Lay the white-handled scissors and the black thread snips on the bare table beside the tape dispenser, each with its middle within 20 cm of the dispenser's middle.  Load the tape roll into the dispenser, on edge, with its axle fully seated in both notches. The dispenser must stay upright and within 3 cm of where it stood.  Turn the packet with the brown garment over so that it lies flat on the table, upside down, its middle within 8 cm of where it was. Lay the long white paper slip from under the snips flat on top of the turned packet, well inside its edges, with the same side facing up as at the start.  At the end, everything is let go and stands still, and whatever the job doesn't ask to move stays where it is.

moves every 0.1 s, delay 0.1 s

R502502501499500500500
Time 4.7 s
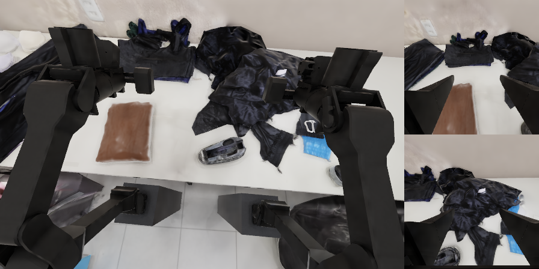C568 R570596327508563577599500490086 L452595336505563578600502492087

R510505505496501498500
R520511510491502496500
R531519514486503495500
R540526516482503496500
R548531515480503496500
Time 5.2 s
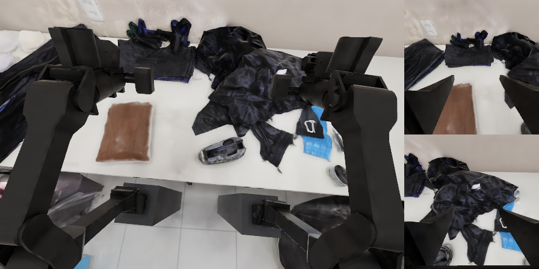C568 R581603332514575564599493487086 L452595336505563578600502492086

R553537512478503497500
R558542507477502499500
R560547501476501502500
R560549494477501504500
R555549488478501505500
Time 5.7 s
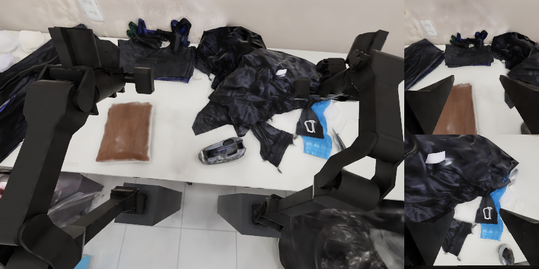C568 R607623335515593533599488488086 L452595336505563578600502492086

R550547484481500506500
R543543481484500507500
R534536482487500507500
R525526485490500506500
R514515491494500504500
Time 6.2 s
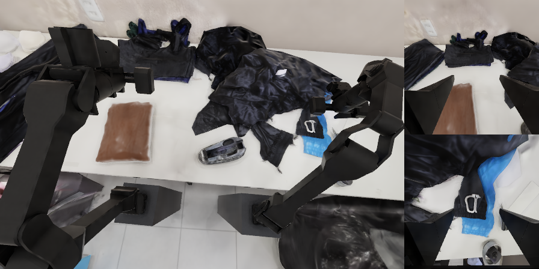C568 R628645326503600504599497489086 L452595336505563578600502492086

R505506497
hold
hold
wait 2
R500505500501501499500
R497511501501502500500
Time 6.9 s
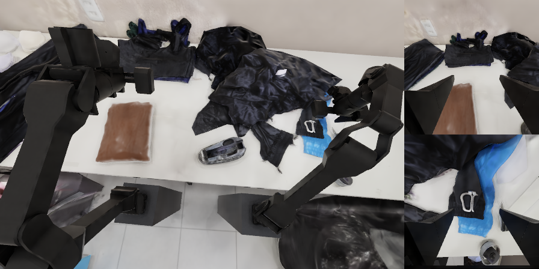C568 R630649324501600500599499490086 L452595336505563578600502492086

R496514501500503500500
R496514502500503500500
R497514501500503500495
R498514501500503500495
R498513501
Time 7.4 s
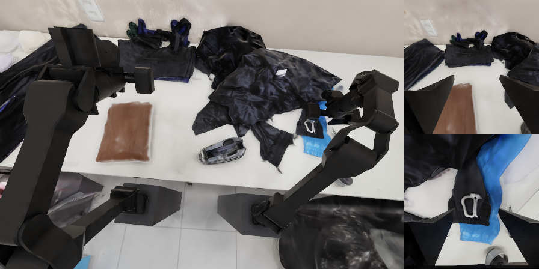C568 R629655325501600501599499485081 L452595336505563578600502492086

R499513501
R499515500
R499510500
R499509500
R501511501
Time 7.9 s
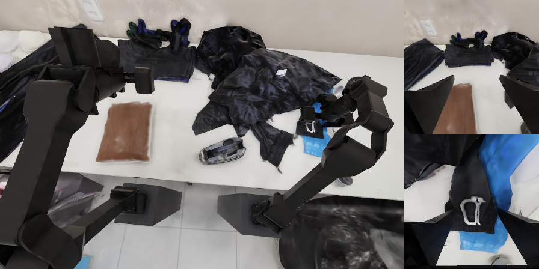C568 R628662325501600501599499484081 L452595336505563578600502492086

R500508500500501500495
R500503500500501500495
R500502500500500500492
R499502499500500501492
R499502499500500501495
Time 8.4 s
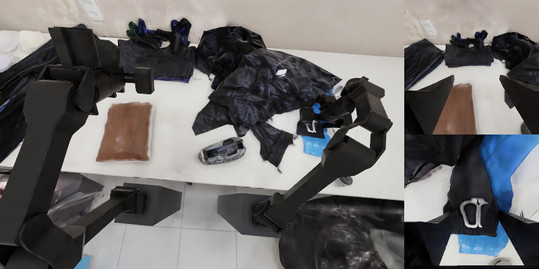C568 R629663325502600501599498483066 L452595336505563578600502492086

R499502500500500501492
R500501499500500500495
R499500500500500500492
R500500499499500500492
R500500500500500500495
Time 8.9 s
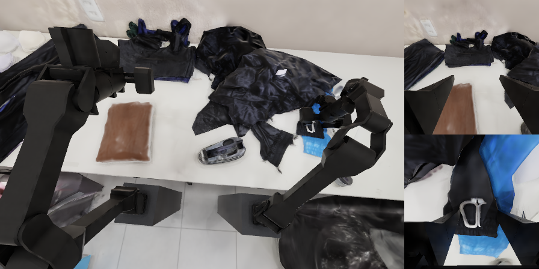C568 R628664325501600501599499483065 L452595336505563578600502492086

R500500500500500500495
R500494500500500500506
R500488500
R500484500
R500483500
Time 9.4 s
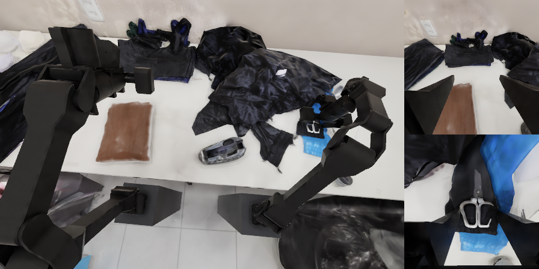C568 R628662325500600500599500483064 L452595336505563578600502492086

R501487501
R500488500
R500485500
R500482500
R500483500
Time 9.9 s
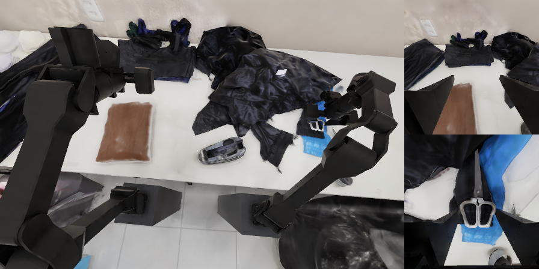C568 R628655325501600500599499483064 L452595336505563578600502492086

R501485501
R500485500
R500483500
R500489500
R500494501
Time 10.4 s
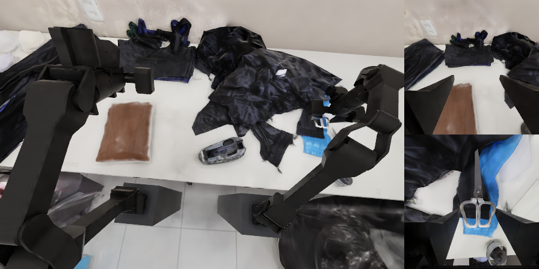C568 R628649325501600500599499483064 L452595336505563578600502492086

R500498501
R501498500
R501498500
R500498501
R500498500
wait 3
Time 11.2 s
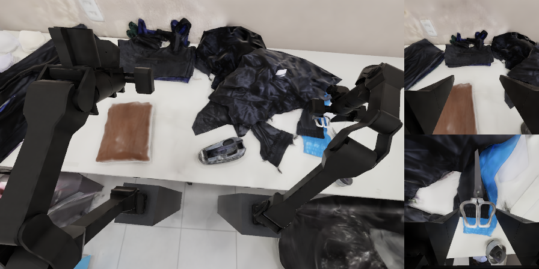C568 R628648325501600501599499483064 L452595336505563578600502492086

hold
R498499500
R491497500
R480494500500499500500
R470491498
R463489495500498500500
R456489492500497500500
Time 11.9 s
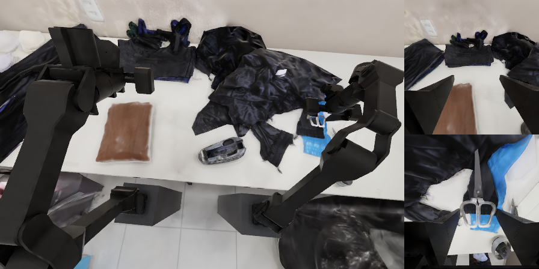C568 R619645324501600501599499485064 L452595336505563578600502492086

R450491488500497500500
R446491482500497500500
R445493476500497501500
R445496471500497501500
R447500466500497500500
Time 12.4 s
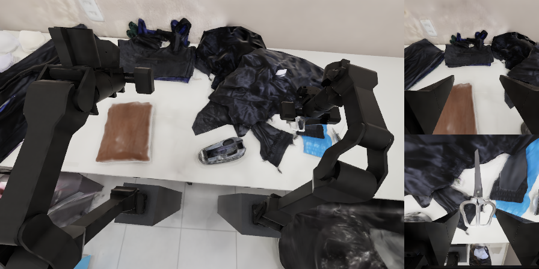C568 R590639314501600501600499491064 L452595336505563578600502492086

R451505462500497500500
R455508460501496500500
R461511458500496501500
R466514458500497501500
R472516460500498500500
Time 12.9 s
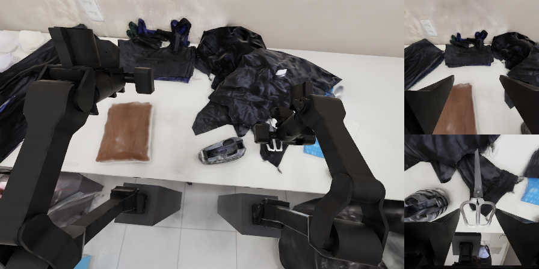C568 R569643294500600501600500497064 L452595336505563578600502492086

R478516464500498500500
R484515469500498500500
R488514474
R492511481500498500500
R495506490
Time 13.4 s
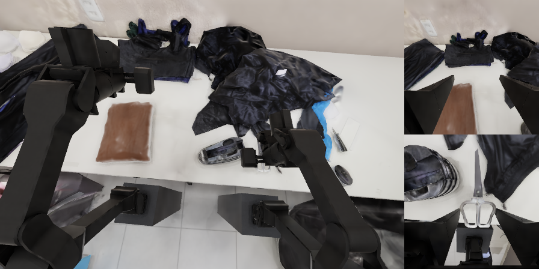C568 R561649280500600501600500500064 L452595336505563578600502492086

R498503496
hold
hold
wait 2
R500506500500500500490
R500512500
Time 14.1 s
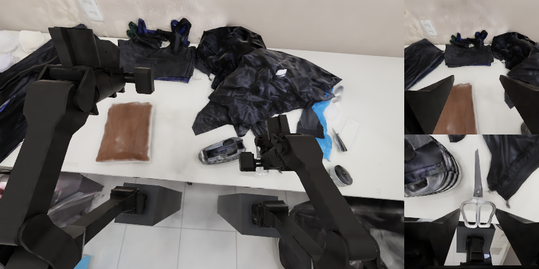C568 R560651278500600502600500501064 L452595336505563578600502492086

R500511500
R500511500
R500513501
R500511500
R500511500
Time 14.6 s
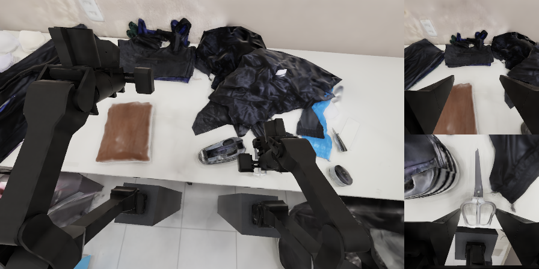C568 R560657279500600502600500501063 L452595336505563578600502492086

R500513500
R500511500
R500511501
R500513500
R500509500500500500516
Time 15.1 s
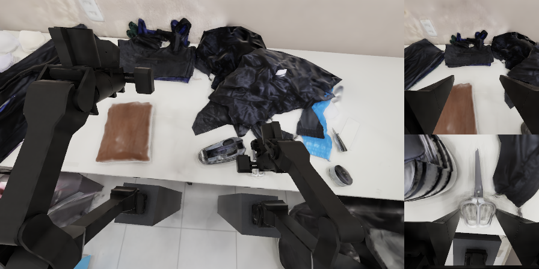C568 R560662279500600502600500501063 L452595336505563578600502492086

R500503500500500500516
R500500500500500500512
hold
hold
hold
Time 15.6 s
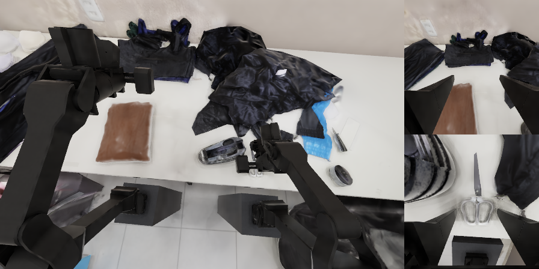C568 R560663279500600502600500501077 L452595336505563578600502492086

hold
R500494499
R500488499
R500485501
R500488500
R500488500500500500489
R500486499500500500489
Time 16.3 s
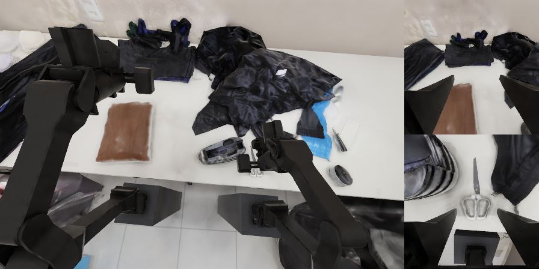C568 R560658279500600502600500501071 L452595336505563578600502492086

R500485500
R500485500500500500506
R500486499500500500492
R500487499500500500494
R500492500
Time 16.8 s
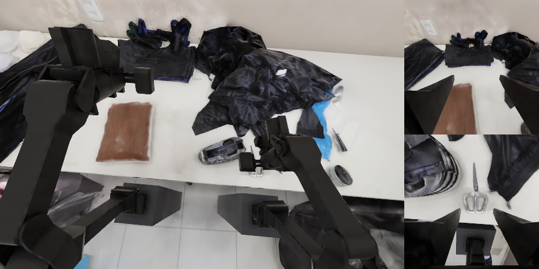C568 R560650278500600502600500501057 L452595336505563578600502492086

R500497500
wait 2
R501501501500502500500
R504502505502508501500
R510503509505516502500
R516505513507524503500
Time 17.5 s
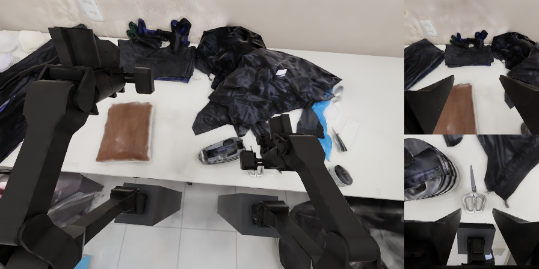C568 R561650280500600504600500494059 L452595336505563578600502492086

R522506516509531504500
R529506518510537505500
R537506518512541505500
R544504516514545505500
R549503511516547505500
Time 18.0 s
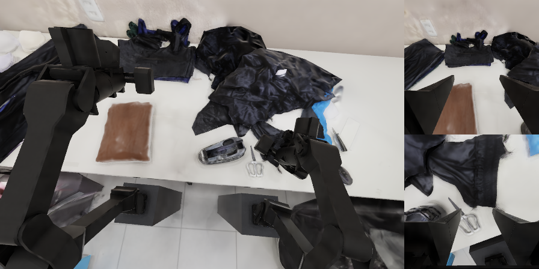C568 R576653288501597522578513439059 L452595336505563578600502492086

R555502506517549505500
R559500499518549505500
R561498492519549505500
R560497483519548505500
R557495477520545503500
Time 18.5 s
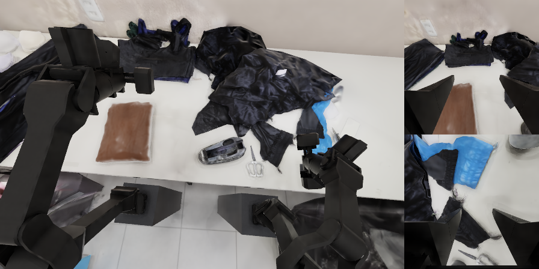C568 R607652286526586543498545411059 L452595336505563578600502492086

R553494472519541502500
R548492469518538501500
R541492467517533500500
R533494469515528500500
R525495473512522499500
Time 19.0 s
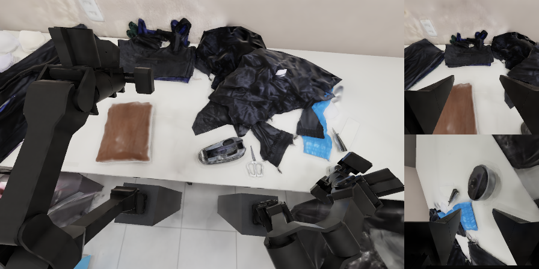C568 R630649271553573542450568446059 L452595336505563578600502492086

R517495480509516499500
R509498487505510500500
R504499495502504500500
hold
hold
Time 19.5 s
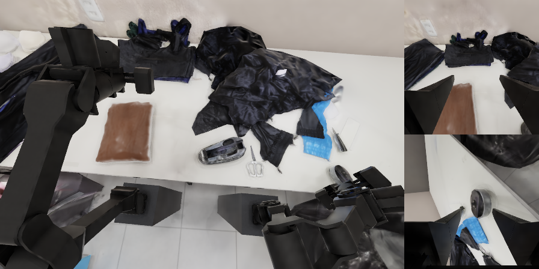C568 R635648265561569539443572461059 L452595336505563578600502492086

hold
hold
R501506502500502500500
R503511505500504500500
R504513506500505500500
R505512505501506500500
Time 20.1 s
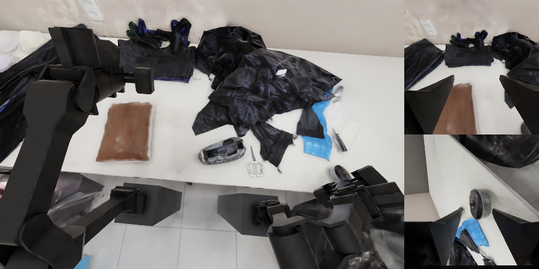C568 R635651266562569537442572462059 L452595336505563578600502492086

R502509504501504500500
R503509504500503500500
R504510504500504500500
R504512505500505501500
R506510505500503500500
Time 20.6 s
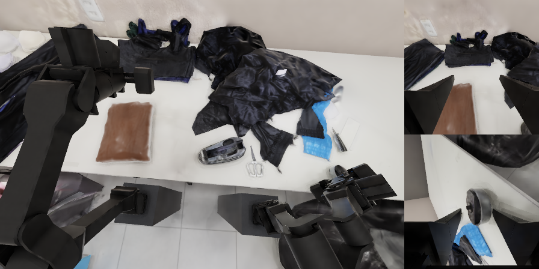C568 R637656269564569532439572467059 L452595336505563578600502492086

R509507505
R509502505
R509499505
R506496503500500500493
R503493501501500500493
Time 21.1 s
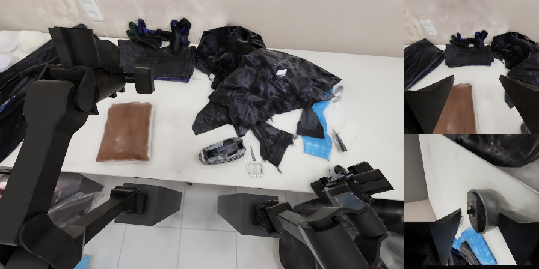C568 R641658271565569532439572468056 L452595336505563578600502492086

R502491501501500500486
R503491501500501500494
R503491501500501500493
R503491502500500500490
R502495501500500500493
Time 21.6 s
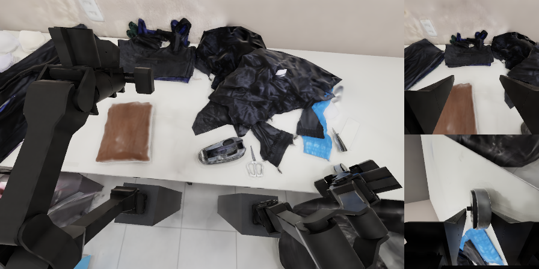C568 R642654272565569532439572468036 L452595336505563578600502492086

R502497501500500500486
R500499501500500500486
R501499500500500500486
R500500500500500500486
R500500500500500500486
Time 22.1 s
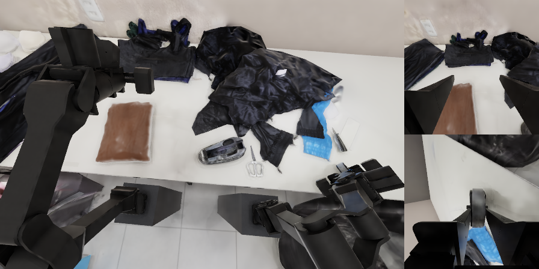C568 R643653272565569532439572468024 L452595336505563578600502492086

R500500500500500500493
R500500500500500500493
R499495500500500500493
R500488500
R501484500
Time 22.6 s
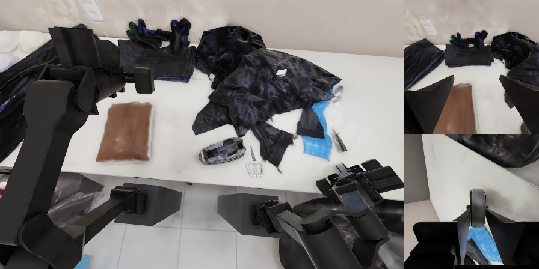C568 R642652272565570532438572468024 L452595336505563578600502492086

R501483500
R500489500
R500489500
R500486500
R500483500
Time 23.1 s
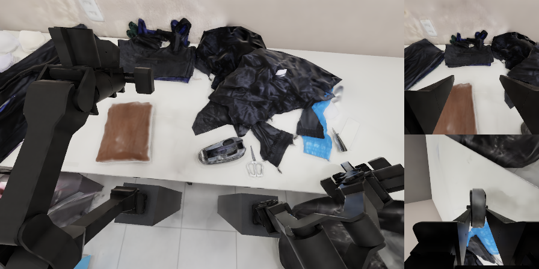C568 R642645272565569532438572468024 L452595336505563578600502492086

R500484500
R500486500
R501485500
R500485500
R501489500
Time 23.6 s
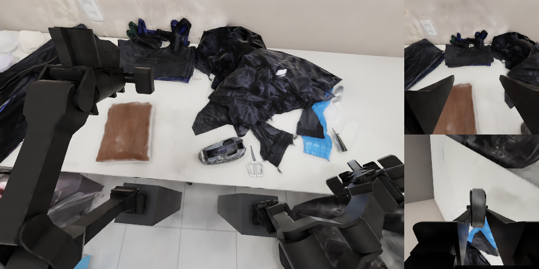C568 R642638272565569532438572468024 L452595336505563578600502492086

R500496500
hold
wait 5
R499499503500499500490
R495500510500496502490
R489500519499493504490
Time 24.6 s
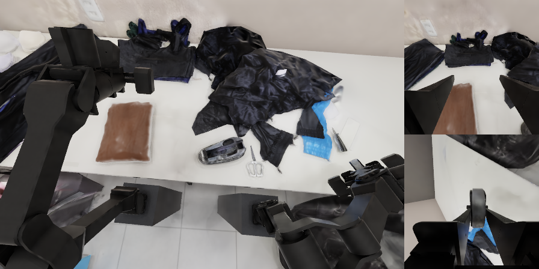C568 R642637273564570533439572467024 L452595336505563578600502492086

R481501527498491505490
R473501535497488507490
R466500540496485508490
R458500542495482509490
R449500542494481510490
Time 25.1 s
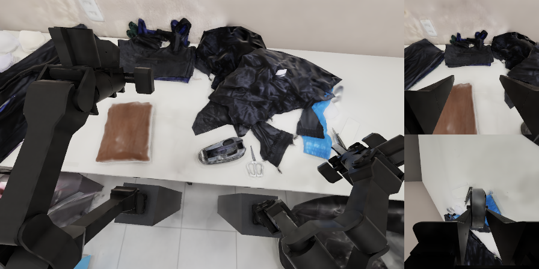C568 R627637291546579541440562449024 L452595336505563578600502492086

R441498539492479510490
R434497535490478509490
R430496528489477508490
R427495520488476507490
R425493512488476506490
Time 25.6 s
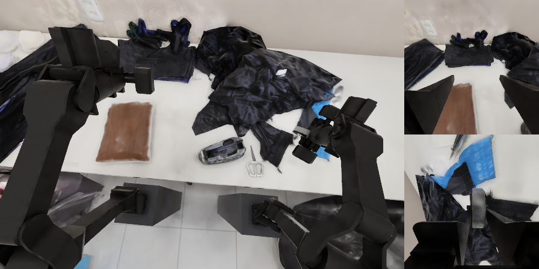C568 R598636307519589540455544422024 L452595336505563578600502492086

R426492503487476505490
R429491495486477503490
R433490488486478502490
R440490482487479500490
R447490478488480499490
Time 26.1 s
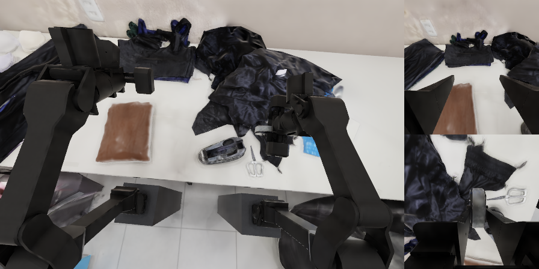C568 R562631306500597522489522403024 L452595336505563578600502492086

R455490476489482498490
R462490476491484498490
R470491477492486498490
R478492481494489498490
R485494486496492498490
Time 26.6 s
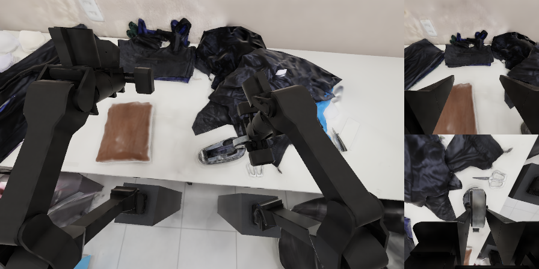C568 R541626294499600504520505402024 L452595336505563578600502492086

R492497491497495498490
R497499497
hold
hold
hold
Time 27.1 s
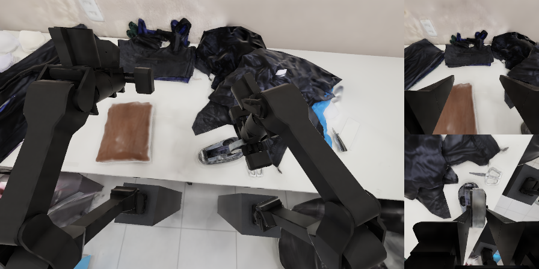C568 R538625292500600502524502403024 L452595336505563578600502492086

hold
R497504503
R494508507
R493510508
R492510508
R495506506
R497508504500499500490
